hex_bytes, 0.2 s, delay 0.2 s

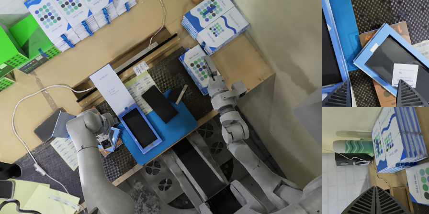R 192 1223 351, -24 35 91, 9 94 -33, 0. L -230 1332 84, -3 100 5, -92 -1 -39, 83. Camera 1403, 0 99 12, 100 0 0

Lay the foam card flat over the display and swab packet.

800800800800800800FFF7F97347F080A7FE7B04AF
